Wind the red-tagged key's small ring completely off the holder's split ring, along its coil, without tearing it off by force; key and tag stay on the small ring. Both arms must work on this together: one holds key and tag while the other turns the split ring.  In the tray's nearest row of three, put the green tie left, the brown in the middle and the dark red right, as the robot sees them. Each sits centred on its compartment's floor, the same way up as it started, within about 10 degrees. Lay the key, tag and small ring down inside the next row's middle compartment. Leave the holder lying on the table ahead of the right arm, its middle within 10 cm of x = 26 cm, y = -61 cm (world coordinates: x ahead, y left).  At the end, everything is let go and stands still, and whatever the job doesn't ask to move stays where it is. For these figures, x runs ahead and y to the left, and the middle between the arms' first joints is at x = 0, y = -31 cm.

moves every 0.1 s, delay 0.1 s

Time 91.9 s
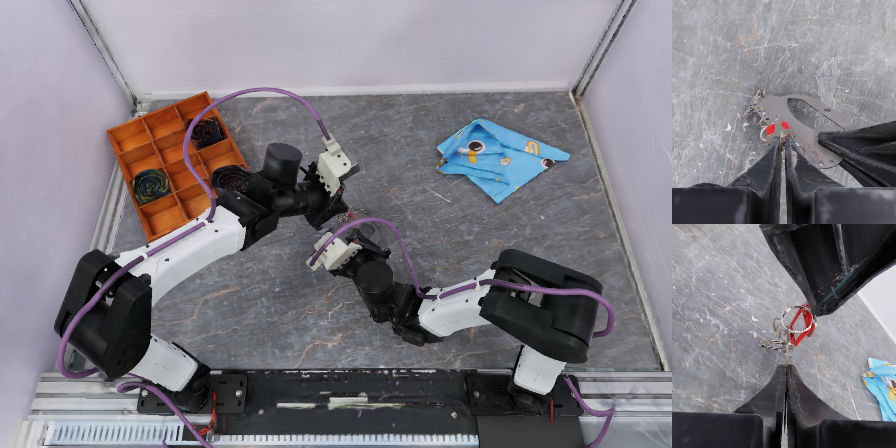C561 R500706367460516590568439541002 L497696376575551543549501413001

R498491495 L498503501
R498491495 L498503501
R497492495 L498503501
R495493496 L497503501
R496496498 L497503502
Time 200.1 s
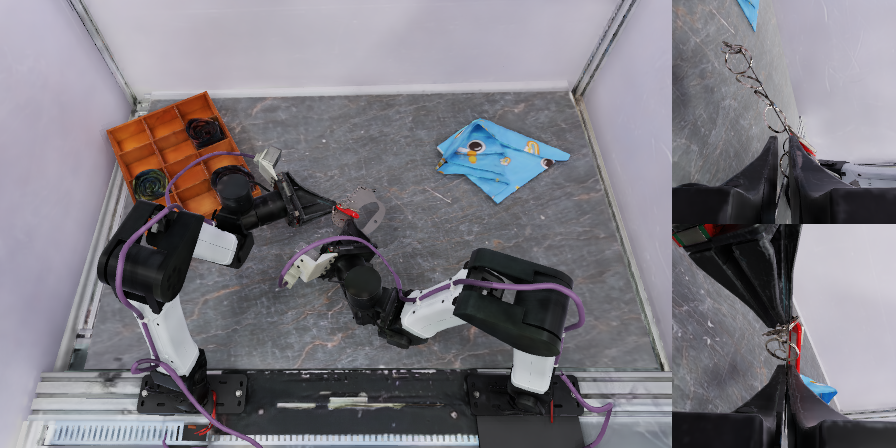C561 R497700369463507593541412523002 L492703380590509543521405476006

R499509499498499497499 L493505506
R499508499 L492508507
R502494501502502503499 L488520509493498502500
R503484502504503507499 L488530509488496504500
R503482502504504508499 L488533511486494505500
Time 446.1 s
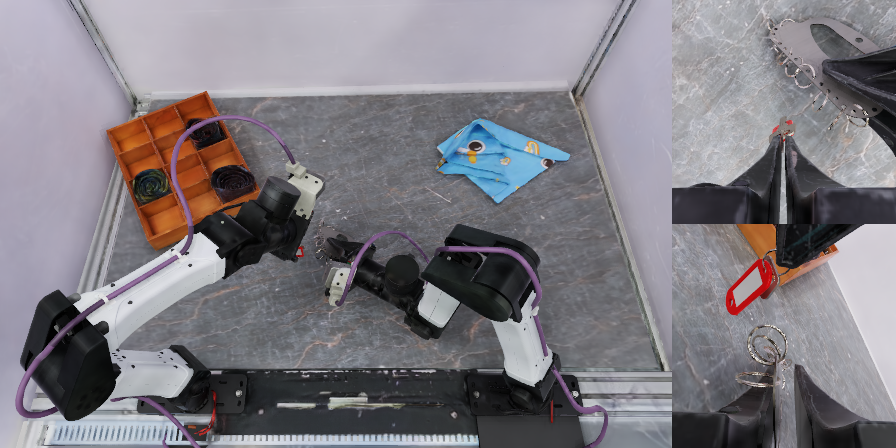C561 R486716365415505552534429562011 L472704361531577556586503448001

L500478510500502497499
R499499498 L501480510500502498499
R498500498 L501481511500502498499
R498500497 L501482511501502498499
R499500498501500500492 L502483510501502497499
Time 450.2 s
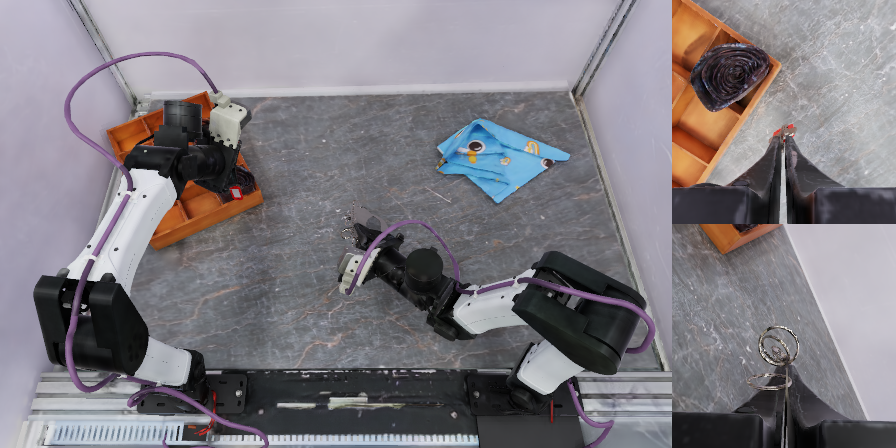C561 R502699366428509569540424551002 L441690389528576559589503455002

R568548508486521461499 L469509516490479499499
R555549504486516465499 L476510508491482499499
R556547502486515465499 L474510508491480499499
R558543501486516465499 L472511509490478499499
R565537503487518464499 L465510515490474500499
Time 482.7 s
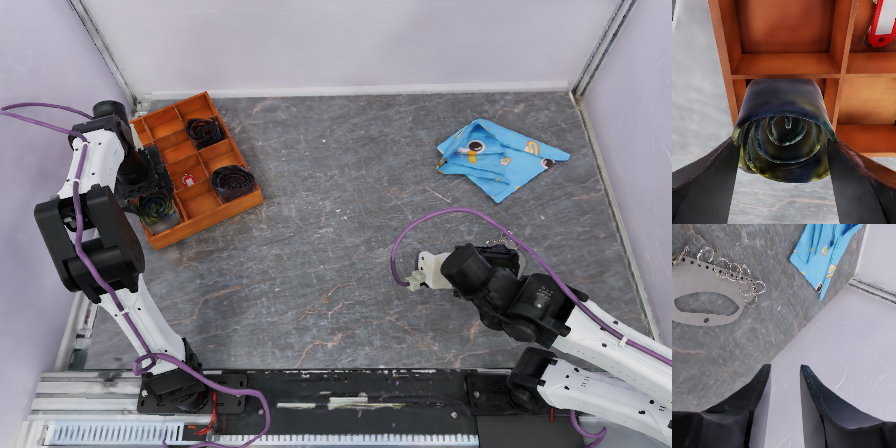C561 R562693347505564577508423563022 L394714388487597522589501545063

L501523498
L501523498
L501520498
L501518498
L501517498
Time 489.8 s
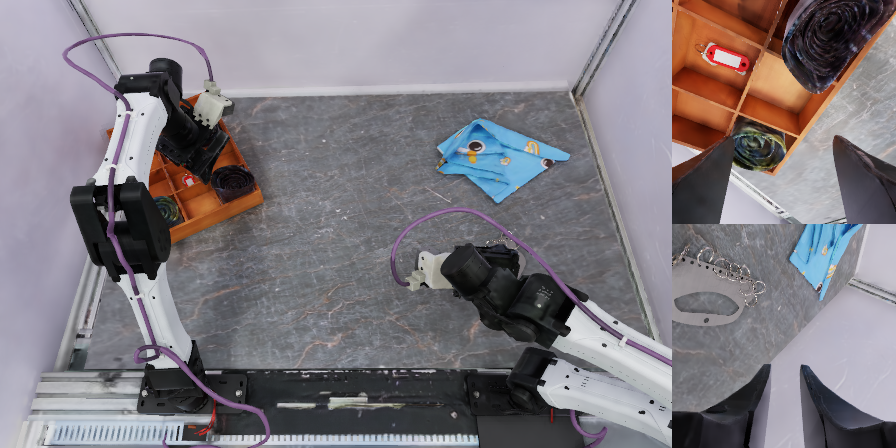C561 R562693347505564577508423563022 L418701401511597523578506438072

L525517505494531497500
L525518504493530497500
L525519503493530498500
L519519499493523498500
L518519498493522497500
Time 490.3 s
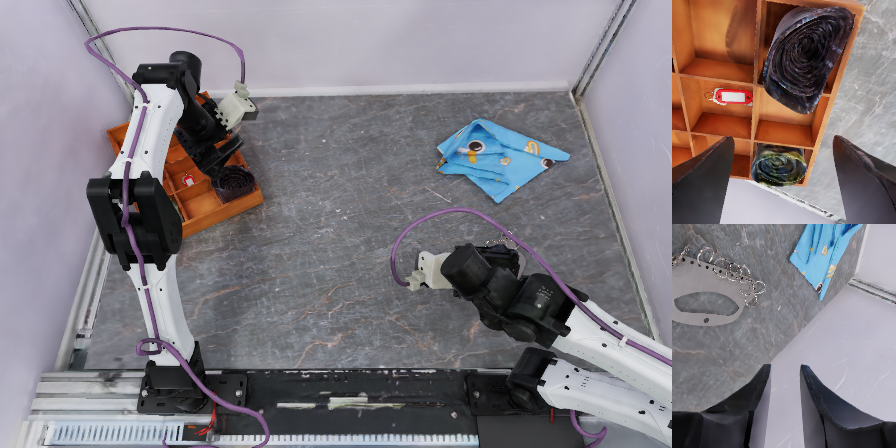C561 R562693347505564577508423563022 L426700406516597518555507417072

L516518498493520497500
L516518500493520497500
L515519498493516497500
L515520497492515497500
L514519496492515497500
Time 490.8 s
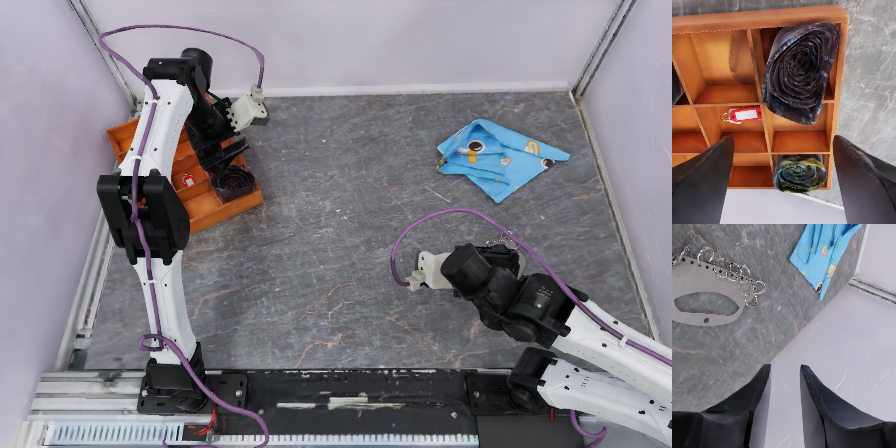C561 R562693347505564577508423563022 L429700408518597515538507408072

L515519498493516497500
L516519498493516497500
L515519497492514497500
L512519496493510497500
L509520494492507497500
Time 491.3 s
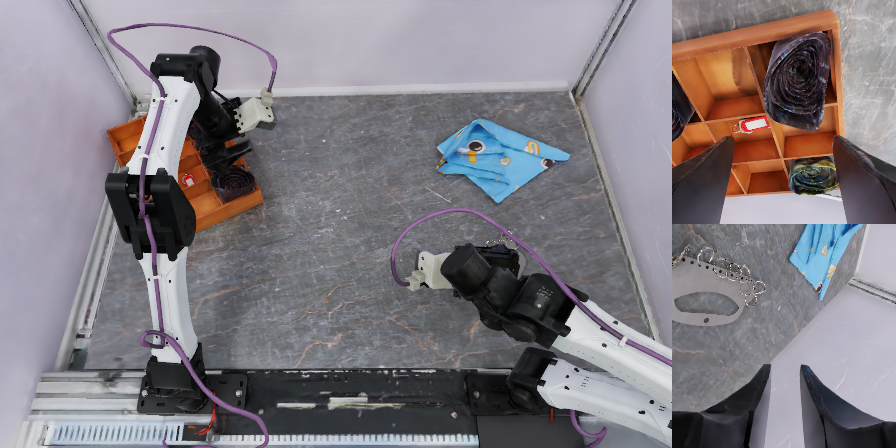C561 R562693347505564577508423563022 L432700409519597512526507404072

L507520493492505497500
L507520493492504497500
L507520494493504497500
L507518495493503497500
L505513496495502498500
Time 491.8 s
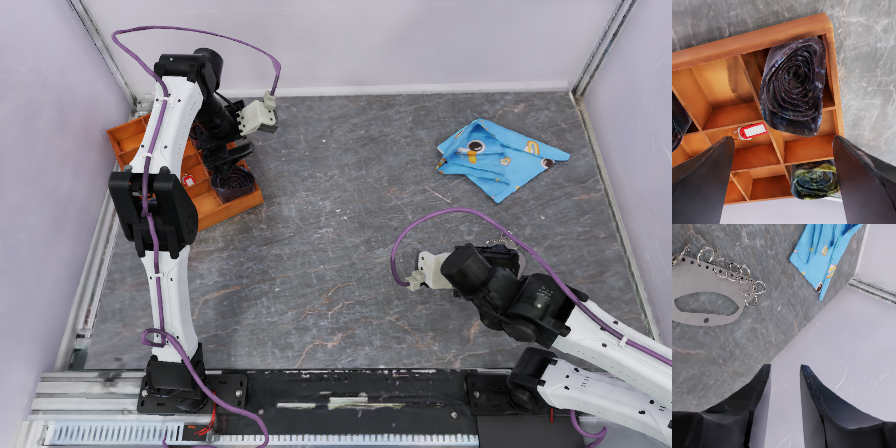C561 R562693347505564577508423563022 L433702409521597509522504403072

L503508496497501498500
L501502498
hold
L499497500
L499496501
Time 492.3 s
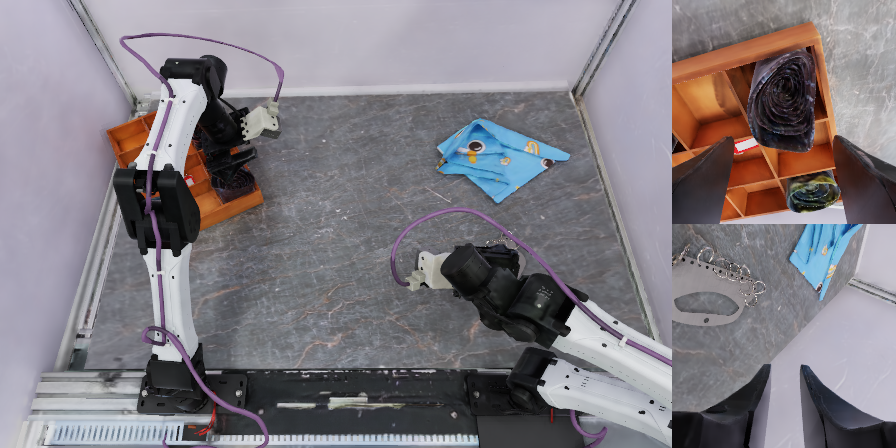C561 R562693347505564577508423563022 L435706408523597504521499402072

L499496501
L499495502
L499495502
L499495502
L499495501
L499495501
L499495500
L499496501
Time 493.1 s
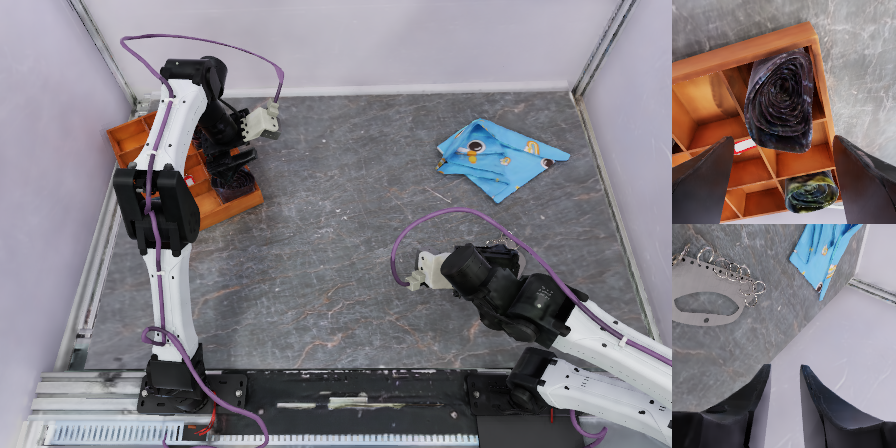C561 R562693347505564577508423563022 L435706407523597503521498402072

L499498501
hold
hold
hold
L500509500
L502517500
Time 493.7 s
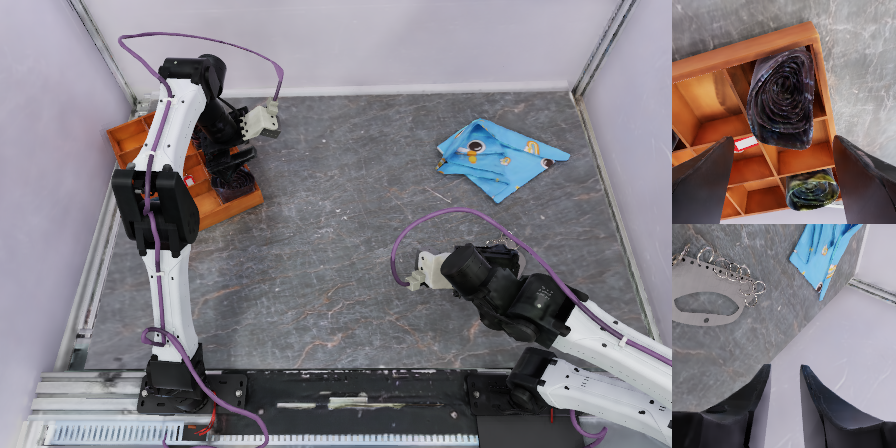C561 R562693347505564577508423563022 L435705407523597504521499402072

L502516500
L502515503
L502513505
L502514504
L502510503
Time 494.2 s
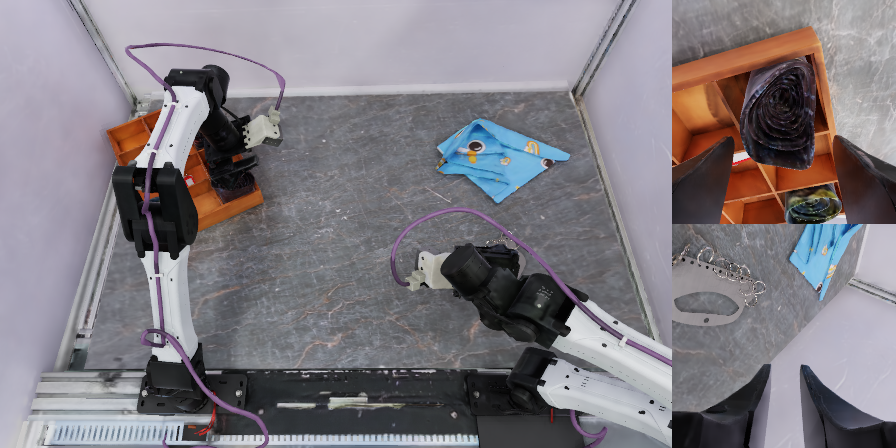C561 R562693347505564577508423563022 L435712407523597503521498402072

L502507504
L502506503
L502507502
L502508501
L502508501
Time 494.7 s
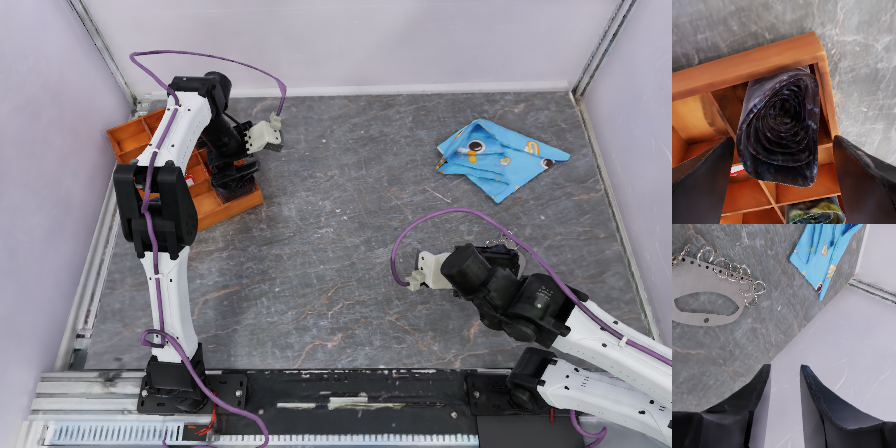C561 R562693347505564577508423563022 L435716407523597503521498402072

L502507501
L502504501
L502500502
L502499501
L501498500
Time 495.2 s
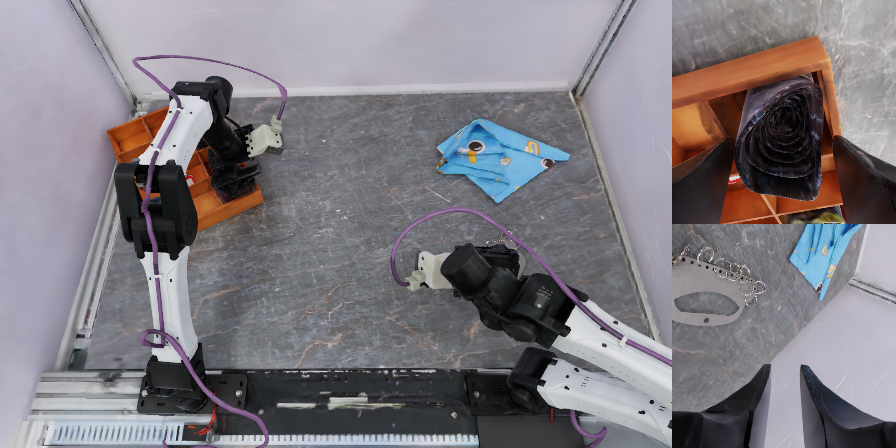C561 R562693347505564577508423563022 L435718407523597504521499402072

L502498500
hold
hold
hold
hold
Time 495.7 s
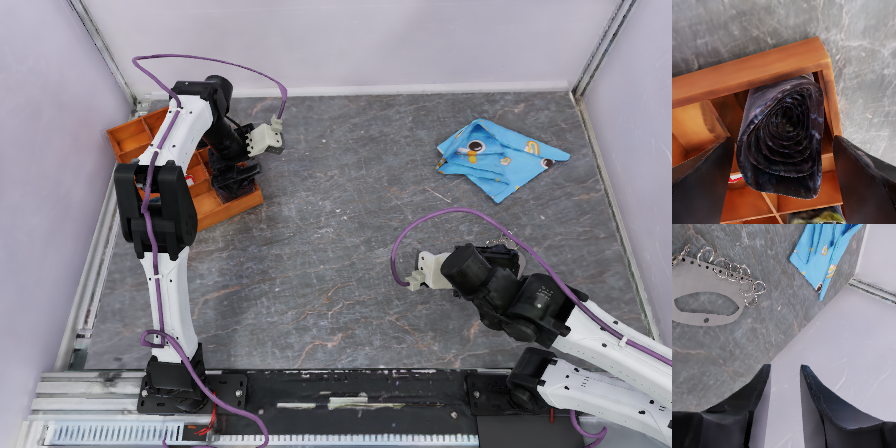C561 R562693347505564577508423563022 L435718407523597504521499402072

hold
hold
L499500500499500501492
L499500500499500501492
L499500500500500501484
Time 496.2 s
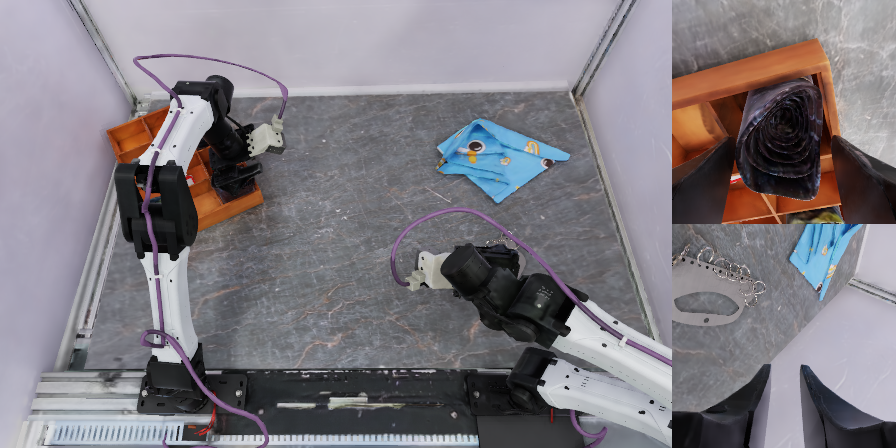C561 R562693347505564577508423563022 L435718407523597504521499402067

L499500502500500501484
L499500502500500501484
L499500501500500500487
L499500501500500500490
L499501501500500500493
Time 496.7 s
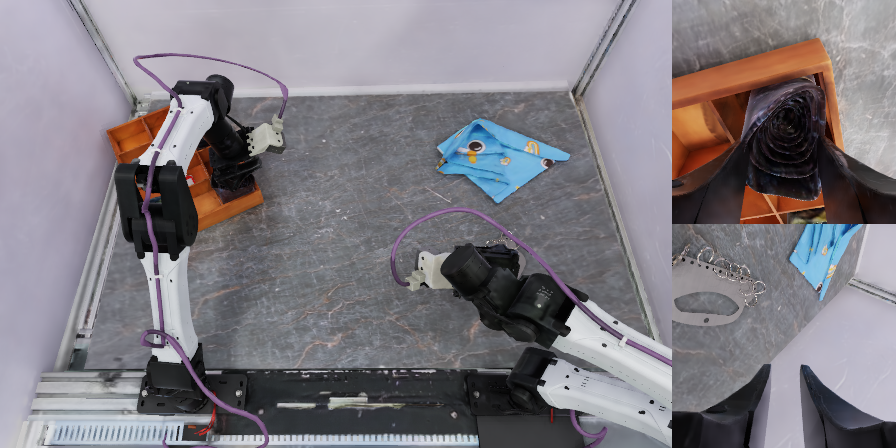C561 R562693347505564577508423563022 L435718407523597505521500402048

L500501501500500500493
L500501500500500500493
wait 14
L499502499
hold
hold
hold
L500488500
L500475500
L500462501
L500456501
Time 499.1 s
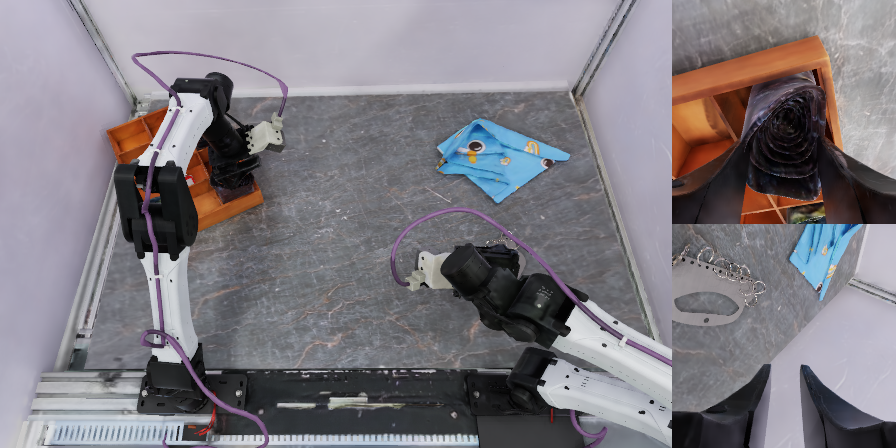C561 R562693347505564577508423563022 L435714408523597506521501402048

L497466495497496500490
L496479492495492499490
L493493488493485499490
L490500489493479499504
L489502492495475499500
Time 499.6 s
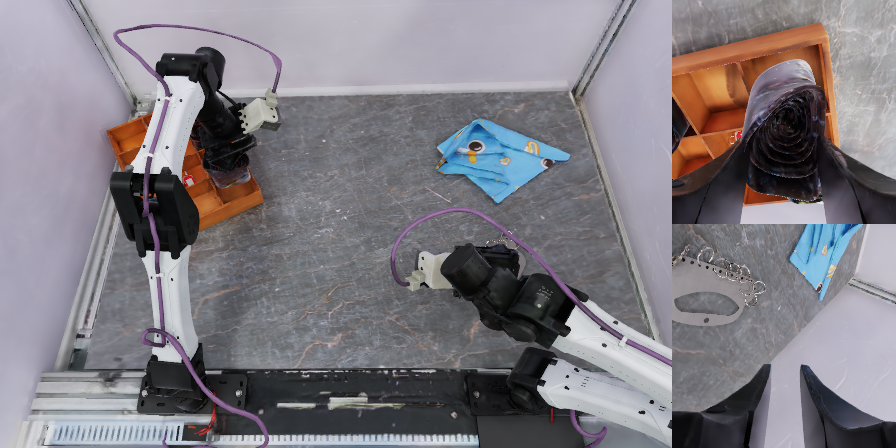C561 R562693347505564577508423563022 L435701408522597510527503404048

L485502493497472500490
L482499495499470500490
L482491499503469500490
L483484503506469500504
L483483503506469501500
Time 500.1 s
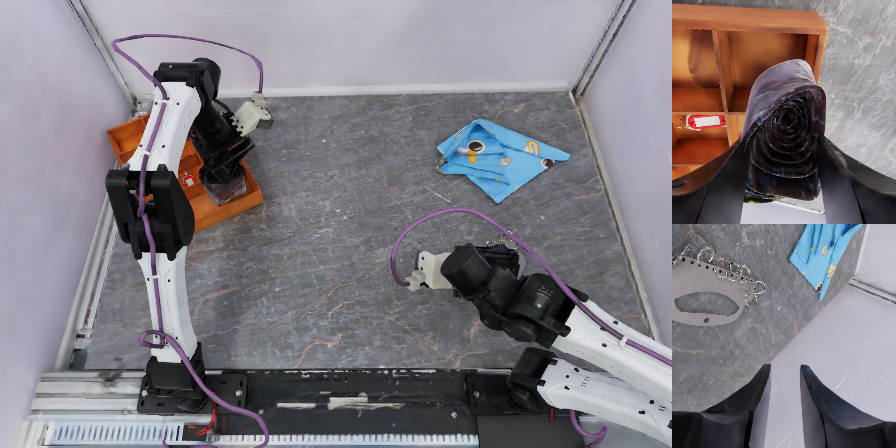C561 R562693347505564577508423563022 L431706403519598507555495417048

L484486503506469501490
L483489502505469501490
L483490502504469501504
L482489503505469501500
L482488503506469501490
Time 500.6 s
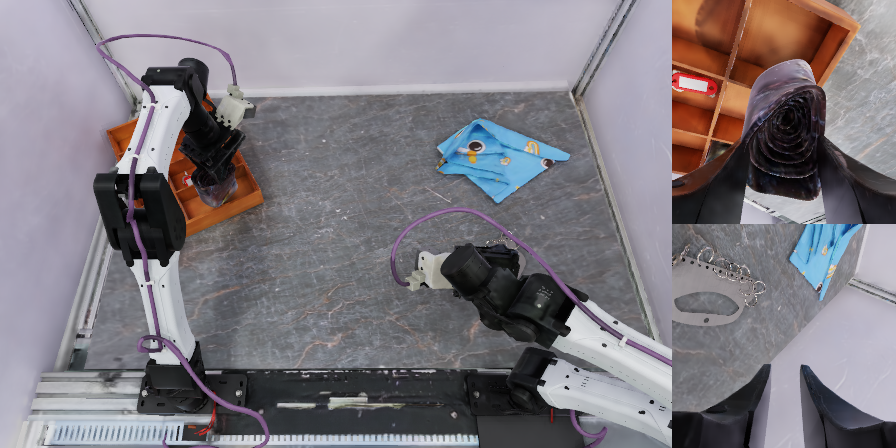C561 R562693347505564577508423563022 L427705402513598513580497440048

L482489501505469501490
L482488502506469501504
L482488503506469501500
L482489503505469501490
L482488503505469501490
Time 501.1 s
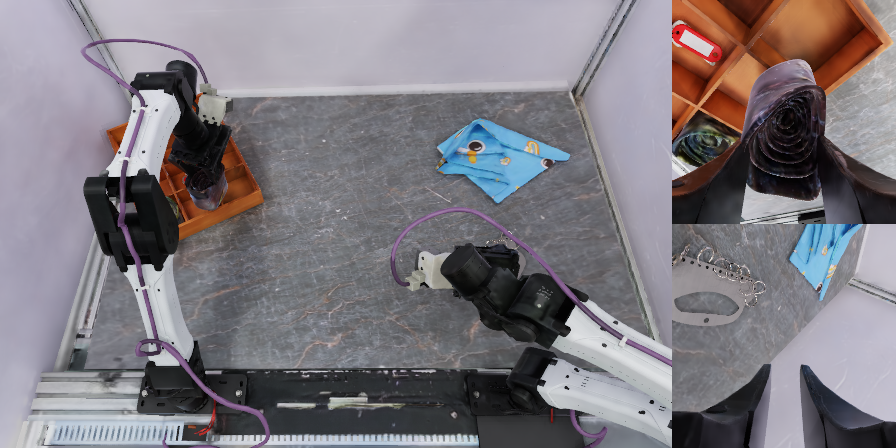C561 R562693347505564577508423563022 L422705400506598516595499470048

L486489504505477501504
L486489503505479501500
L486489502505479501500
L486488502506480501490
L485488502506479502490
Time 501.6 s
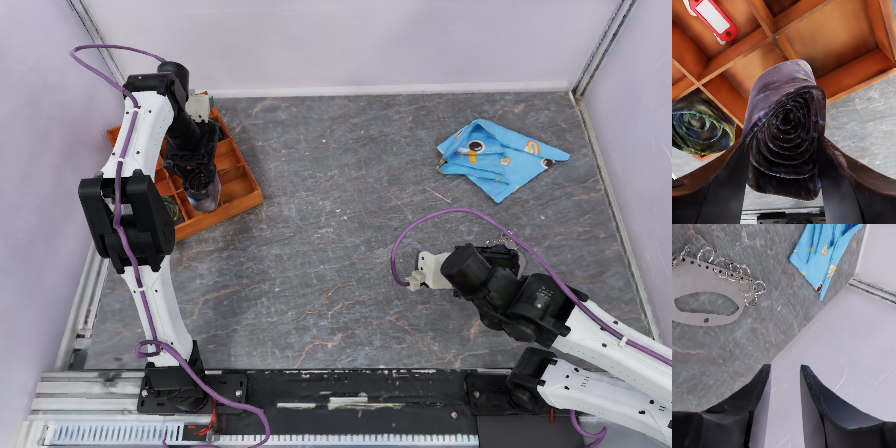C561 R562693347505564577508423563022 L419705399501599517600499496048

L484488502506478502504
L485488503505479502500
L487489504505484502500
L490490504505490502490
L492490504505494502490
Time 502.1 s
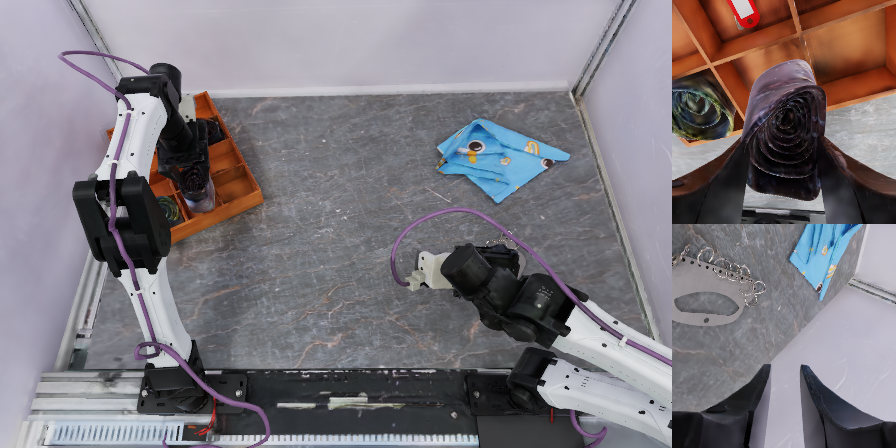C561 R562693347505564577508423563022 L417705398497598517599500516048

L493490504505496501504
L493489504505497501500
L493489504505497502500
L493490504504498502490
L495493503503499501490
